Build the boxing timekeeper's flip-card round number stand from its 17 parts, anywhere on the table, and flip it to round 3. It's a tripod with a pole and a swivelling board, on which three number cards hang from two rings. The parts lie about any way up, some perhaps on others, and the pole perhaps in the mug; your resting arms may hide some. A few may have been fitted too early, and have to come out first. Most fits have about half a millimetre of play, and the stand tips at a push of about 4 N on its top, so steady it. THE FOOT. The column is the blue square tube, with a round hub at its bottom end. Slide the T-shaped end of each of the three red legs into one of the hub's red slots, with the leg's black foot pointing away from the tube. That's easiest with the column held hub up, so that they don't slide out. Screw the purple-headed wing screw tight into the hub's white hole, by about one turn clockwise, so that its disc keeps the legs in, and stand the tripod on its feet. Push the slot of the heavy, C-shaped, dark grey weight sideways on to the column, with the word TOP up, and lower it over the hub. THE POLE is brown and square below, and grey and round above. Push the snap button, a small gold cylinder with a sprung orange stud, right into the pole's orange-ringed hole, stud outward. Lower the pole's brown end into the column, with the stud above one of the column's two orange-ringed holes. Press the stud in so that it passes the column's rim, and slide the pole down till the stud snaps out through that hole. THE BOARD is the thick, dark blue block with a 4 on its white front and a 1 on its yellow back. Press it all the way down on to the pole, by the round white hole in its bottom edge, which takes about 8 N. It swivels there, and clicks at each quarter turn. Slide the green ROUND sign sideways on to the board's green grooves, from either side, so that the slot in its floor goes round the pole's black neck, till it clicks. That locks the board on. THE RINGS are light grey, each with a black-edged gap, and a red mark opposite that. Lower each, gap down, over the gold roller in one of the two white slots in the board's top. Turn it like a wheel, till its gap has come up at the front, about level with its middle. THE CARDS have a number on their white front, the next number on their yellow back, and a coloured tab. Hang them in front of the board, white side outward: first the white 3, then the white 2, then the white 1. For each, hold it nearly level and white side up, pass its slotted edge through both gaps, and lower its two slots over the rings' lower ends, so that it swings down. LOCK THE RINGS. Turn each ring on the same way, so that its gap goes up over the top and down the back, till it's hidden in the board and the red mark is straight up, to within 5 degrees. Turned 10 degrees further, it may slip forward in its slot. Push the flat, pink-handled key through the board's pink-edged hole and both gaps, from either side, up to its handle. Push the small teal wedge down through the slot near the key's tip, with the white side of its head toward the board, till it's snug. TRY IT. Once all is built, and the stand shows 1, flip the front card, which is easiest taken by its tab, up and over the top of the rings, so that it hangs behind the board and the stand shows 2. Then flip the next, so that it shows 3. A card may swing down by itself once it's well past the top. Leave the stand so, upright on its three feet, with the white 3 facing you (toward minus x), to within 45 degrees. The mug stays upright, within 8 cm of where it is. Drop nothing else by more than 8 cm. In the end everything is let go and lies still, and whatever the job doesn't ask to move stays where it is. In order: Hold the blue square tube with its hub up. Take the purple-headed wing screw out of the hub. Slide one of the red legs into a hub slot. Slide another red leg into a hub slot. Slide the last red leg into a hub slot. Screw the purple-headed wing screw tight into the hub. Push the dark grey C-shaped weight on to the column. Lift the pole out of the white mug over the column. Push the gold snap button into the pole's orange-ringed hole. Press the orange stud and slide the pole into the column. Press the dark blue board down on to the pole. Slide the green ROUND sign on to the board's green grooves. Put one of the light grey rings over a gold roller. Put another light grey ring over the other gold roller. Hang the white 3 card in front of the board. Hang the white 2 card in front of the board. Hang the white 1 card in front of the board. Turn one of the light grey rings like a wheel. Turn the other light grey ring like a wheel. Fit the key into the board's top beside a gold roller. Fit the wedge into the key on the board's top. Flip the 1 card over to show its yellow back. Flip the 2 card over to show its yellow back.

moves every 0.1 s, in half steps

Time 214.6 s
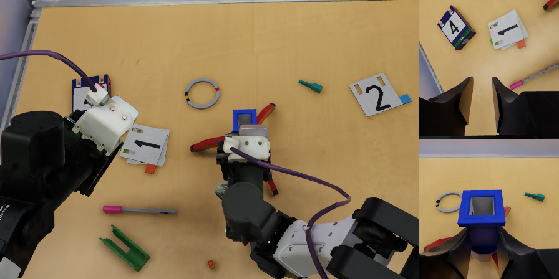C564 R496688345504501600600501496031 L436668329516564575577538450027

R498492500
R498494500
R498494500
R500494500
R500494498
R500496498
R500496498
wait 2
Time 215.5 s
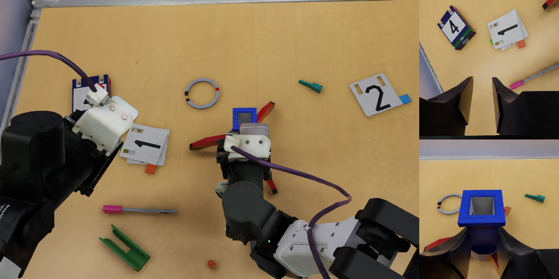C564 R496686345504501600600502496031 L436668329516564575577538450027

hold
R500504500
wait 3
R500512500498500500490
R500520500494502498490
R500526500492502499490
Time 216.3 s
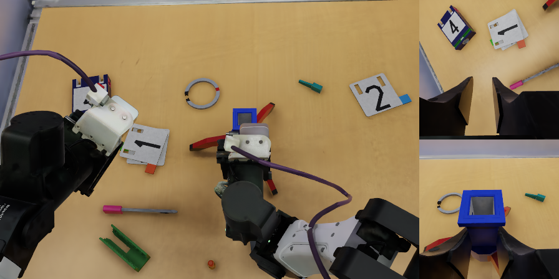C564 R496687345504502600600502496031 L436668329516564575577538450027

R500528500492502499490
R502526502
R500524502
R500526504
R500530504
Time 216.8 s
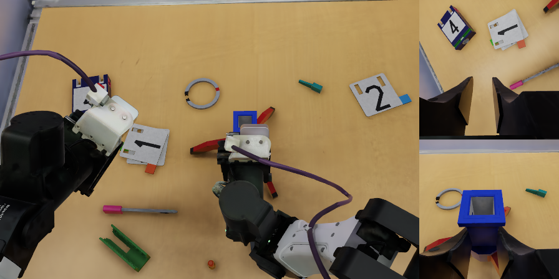C564 R496689345504504600600502496031 L436668329516564575577538450027

R500530504
R500530504
R500530504
R500530504
R500528502
R502522502
R504512502
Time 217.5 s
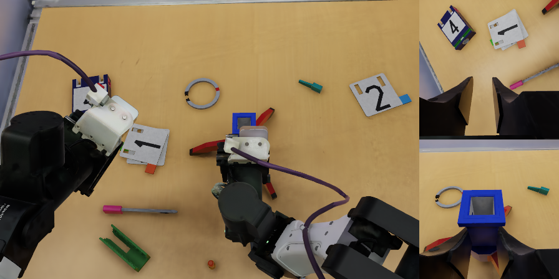C564 R496691345504504600600503496031 L436668329516564575577538450027

R504512500
R504512500
R504512500
R504512500
R504510500
R504510500
R504510498
R504510498
R504510500
